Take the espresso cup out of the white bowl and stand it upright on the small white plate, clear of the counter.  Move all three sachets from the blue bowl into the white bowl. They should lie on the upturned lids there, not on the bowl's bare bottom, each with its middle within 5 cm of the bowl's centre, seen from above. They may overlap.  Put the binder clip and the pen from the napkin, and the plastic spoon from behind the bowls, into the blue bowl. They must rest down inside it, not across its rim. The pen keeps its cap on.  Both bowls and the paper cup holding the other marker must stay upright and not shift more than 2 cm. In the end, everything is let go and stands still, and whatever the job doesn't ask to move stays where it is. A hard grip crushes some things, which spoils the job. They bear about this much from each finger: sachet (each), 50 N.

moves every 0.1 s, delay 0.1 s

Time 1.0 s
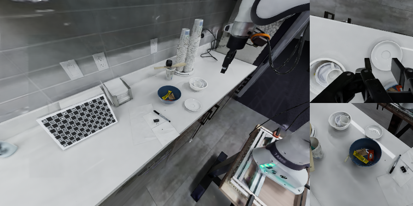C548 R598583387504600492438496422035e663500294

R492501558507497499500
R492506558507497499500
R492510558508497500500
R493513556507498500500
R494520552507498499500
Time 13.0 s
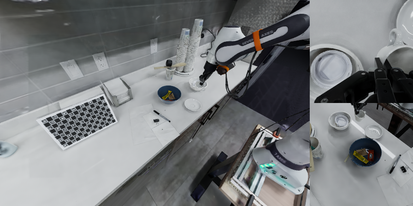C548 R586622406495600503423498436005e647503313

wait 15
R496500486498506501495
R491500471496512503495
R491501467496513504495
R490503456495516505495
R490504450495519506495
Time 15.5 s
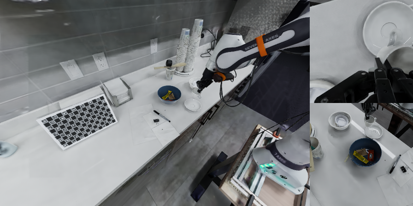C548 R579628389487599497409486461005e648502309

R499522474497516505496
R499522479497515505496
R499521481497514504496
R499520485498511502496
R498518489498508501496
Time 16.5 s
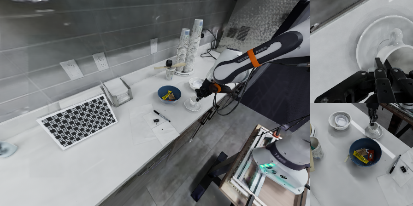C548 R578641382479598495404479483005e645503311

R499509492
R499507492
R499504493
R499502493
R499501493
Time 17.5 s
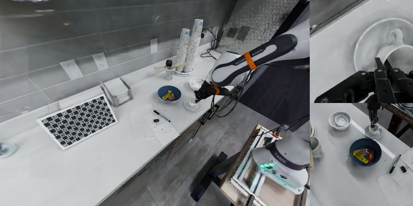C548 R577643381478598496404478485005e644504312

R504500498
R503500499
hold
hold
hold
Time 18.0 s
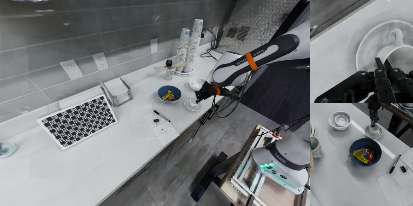C548 R578643380478598496404478485005e645503311

hold
R500500500500499500534
R500500500500499500534
R500500500500500500532
R498499501500500500521
R498499502500500500512
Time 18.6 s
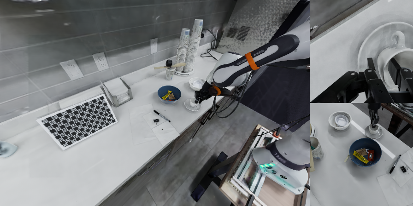C548 R579644380479598495404478484037e645503311

R498499502
R498499502
R498499502
R498499502
R498499501
R498499501
hold
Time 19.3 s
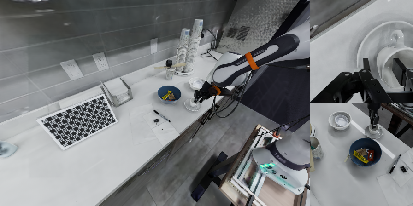C548 R578643380478598496404478484039e645503311

hold
R494484503499504499500
R489468507499508498500
R477465513499513496500
R468467516500517496500
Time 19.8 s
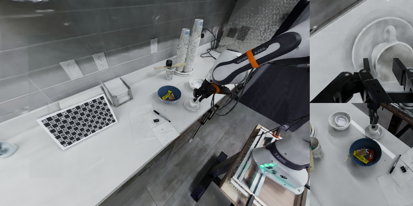C548 R575638382479598496403479489039e645503311

R469478513500516496500
R465489513499517495500
R462497515498518494500
R464503516499517494500
R459506519499518494500
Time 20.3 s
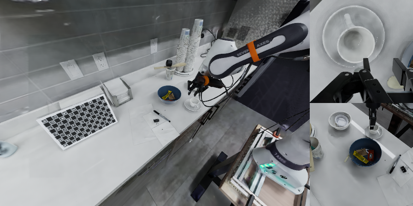C548 R564630386482598499402482507039e643504311

R457508520499519494500
R461507519499517494500
R458507520499518494500
R457507521499519494500
R461507520499517494500
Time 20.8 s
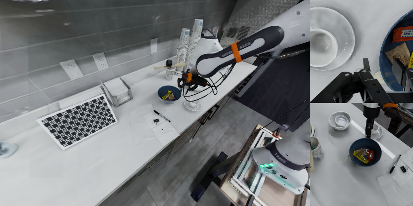C548 R548630391487599501405487530039e632509317

R459507521499517494500
R460507522499517494500
R463507522500517494500
R473507518500513495500
R477508517501511495500
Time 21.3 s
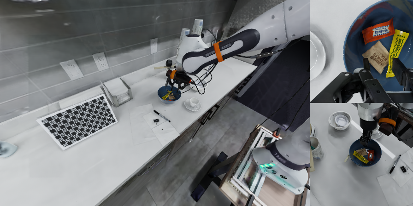C548 R534630395491600501412492547039e623515322

R481507515501510495500
R483506514501509496500
R484505513501508496500
R487505511501507496500
R489505511501507496500
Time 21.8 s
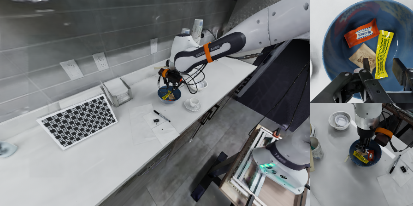C548 R528630398494600501417494555039e617520325

R490505510501506497500
R490505510501506497500
R491505509501506497500
R494505508501505497500
R496506506501504497500
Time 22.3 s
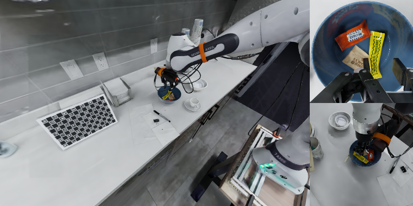C548 R524630400495600501420495559039e614523326

R499506505501503497500
R500505505501502497500
R501505505501502498500
R501504505501502498500
R501504504
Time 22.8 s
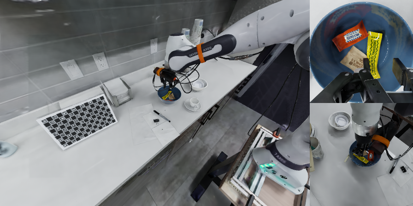C548 R524631400496600501421496561039e613524327

R500503502
hold
hold
hold
hold
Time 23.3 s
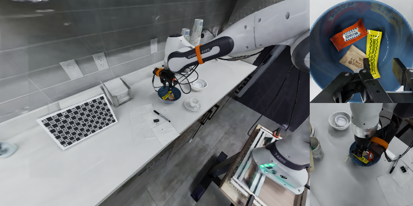C548 R523632401497600502421497561039e611526328

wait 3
R499512496496500502500
R496524493491500505500
R494534492488500507500
R493537492486499508500
R492532496488499509500
R490525498491499508500
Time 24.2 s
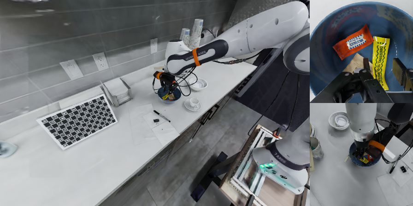C548 R524640399496600493422501563039e610528330

R489518499494499507500
R488514499496499507500
R488509499497499506500
R488508499498499506500
R489508500498499506500
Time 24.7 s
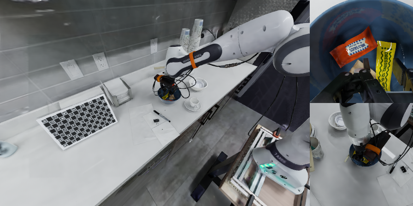C548 R524647398495599488422504563039e609532333

R490507500498499506500
R491507501498499506500
R491507501498499506500
R491507501498499506500
R491508501498499506500
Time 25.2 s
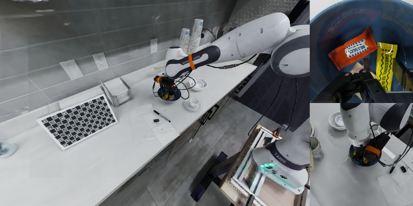C548 R524649398495599488422504562039e608533333

R490506501498499506500
R490504501498499506500
R491503500498499506500
R491503500498499506500
R492503500498499506500
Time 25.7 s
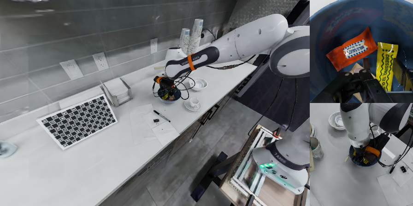C548 R524650398495599488422504562039e608533334

R492503500498499506500
R494503500499499505500
R496502500499500503500
R498501499
hold
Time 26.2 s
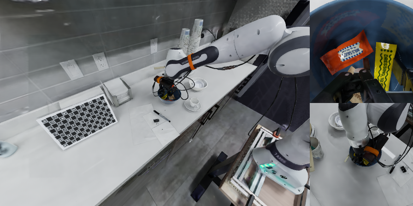C548 R522651399490598486421501562039e609534335

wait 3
R501498500
R501498500
R501499500
R501499500
R501499500
R501499500
R501499500
R501499500
R501499500
R501499500
R501499500
R501499500
R502499500501500500474
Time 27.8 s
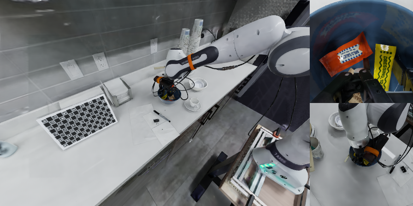C548 R521651398489598486421501562039e609534335

R502499500501500500474
R502500500500500500477
R502500499500500500488
R502501499500500500490
R501501498500500500490
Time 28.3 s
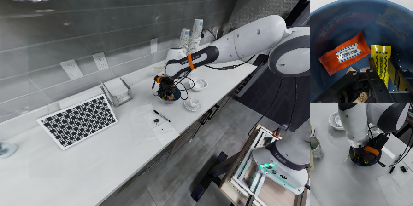C548 R521650399489598486421500562024e609534335

R501501499500500500490
hold
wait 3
R497488502
R493475505
R498460505
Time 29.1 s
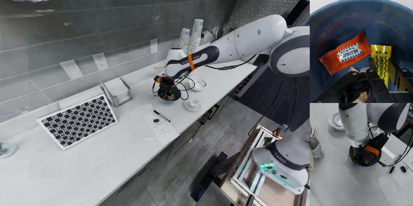C548 R521650399489598486421500562023e609533335

R504448504
R512454503
R517466501
R519480500
R519491498
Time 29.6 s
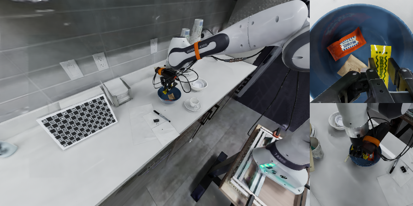C548 R523635401488598487422498562023e613527332

R517496497
R515496498
R514495499
R513493500
R513493500
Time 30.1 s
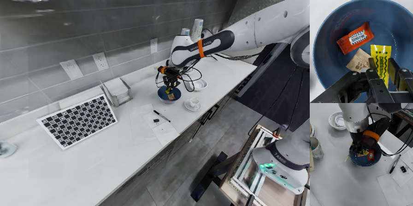C548 R528634400489599487422499563023e615525331

R510494500
R508495500
R505496500
R504497500
R503498500
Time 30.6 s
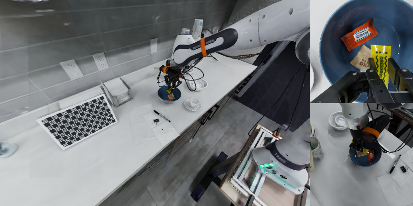C548 R530633400489599487422500563023e617523330

R503498501
R502498501
R501498500
R500498499
R498498499
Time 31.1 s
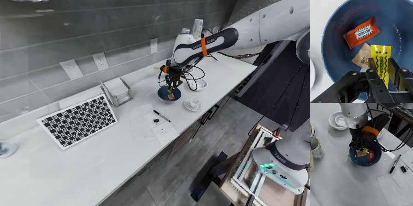C548 R531632400489598486422500562023e617523330

R498499500
R498500501
R499500502
R499501502
R499501502
R499501502
R500501502
R500502502
R500502502
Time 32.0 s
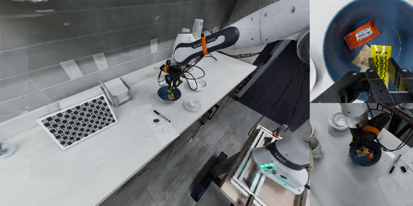C548 R530632400489598486421500562024e617523331

R500502501
R499502501
R499502501
R499502501
hold
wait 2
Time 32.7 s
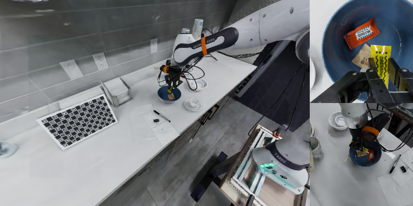C548 R530632400489598486421500561024e617523331

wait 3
R513498506502499499490
R527496513504498499490
R537494519505497499490
R546492521505496499490
R550491520506495500490
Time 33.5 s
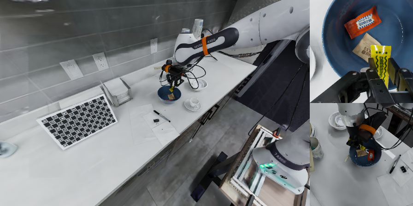C548 R535632405492599488421501561023e618523332

R550490518506494500490
R549490516507494500490
R549490515507494500490
R548491514507494501490
R549491514507494501490
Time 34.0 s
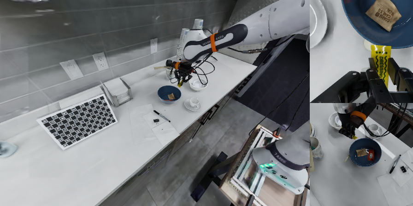C548 R553630416494600494418499557023e625519331

R550491515507494501490
R549491514507494500490
R548491515507493500490
R548491515507493500490
R547492514507493501490
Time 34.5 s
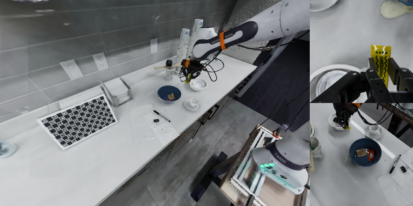C548 R569627424496600501415496552023e630515330

R546500514507494501490
R545507513507494500490
R541512511507494500490
R530519505506494500490
R519522500505495501490
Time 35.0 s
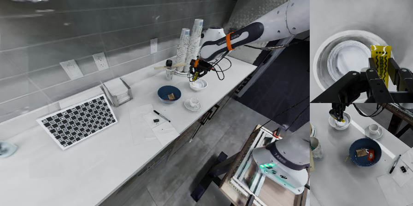C548 R583630432497600507412494547023e634514331

R510522497505495501490
R506521498504496501490
R505518499504497500490
R504514499503497500490
R503511499503497500490
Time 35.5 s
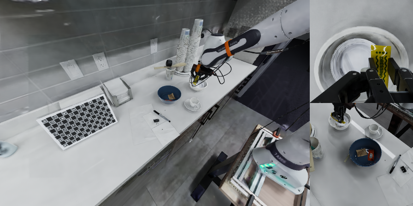C548 R585637432497600509411493545023e634515332

R502510499503498501490
R502510499502498501490
R502511498502498501490
R502511498502498501490
R502508499502498501490
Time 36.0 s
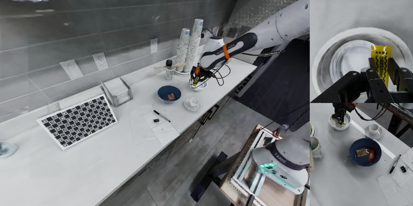C548 R586640432498600510411493545023e633516333

R501505499502498501490
R501502499502498502490
R501501499502498502490
R501501498502498502490
R501501498502498502490
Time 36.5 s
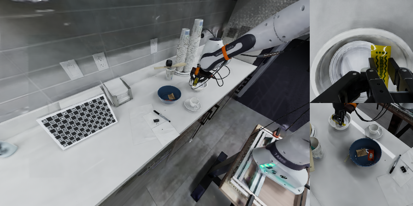C548 R586641432497599510411493544023e632516333

R501501497
R502500497
R501499496
R501498496
R501497497
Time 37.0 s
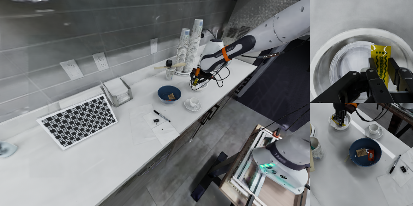C548 R586642432496599511410491543023e633516333

R501497499
R500497500
R499498500
hold
hold
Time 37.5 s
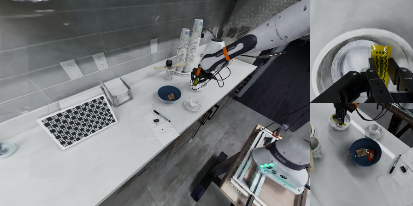C548 R586642431495599512410491543023e633515333

hold
hold
hold
hold
R500501500500500499514
R500501500500500499511
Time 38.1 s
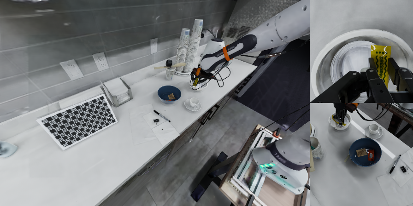C548 R586642431496599512410491543023e633515332

R500501500500500499511
hold
hold
hold
hold
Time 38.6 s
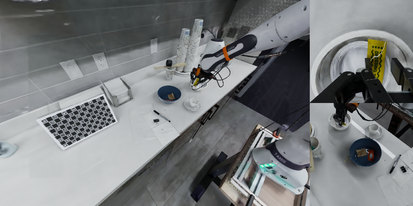C548 R586642431496599511410491543034e633515332

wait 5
R496479498499499499500
R491458495499498499500
R479455487498496499500
R469459480498495499500
R464470473498494498500
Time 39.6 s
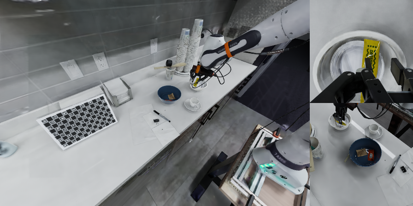C548 R582633429497600510409494540034e633514329

R460484471498493498500
R459492471498493498500
R458496472497493498500
R470497481498496499500
R470497483498496499500
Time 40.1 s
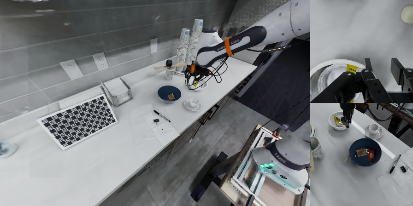C548 R568629417500600506405498532034e631512325

R468498483498495498500
R462498479498494498500
R467499485498496499500
R465500484498495499500
R464501483498495498500
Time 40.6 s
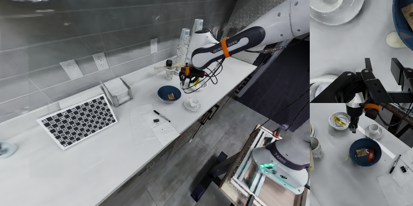C548 R558629408501600504404500527034e628513323

R460501480498494498500
R467500485498496498500
R464501484498495498500
R463502483498495498500
R461503482498494499500
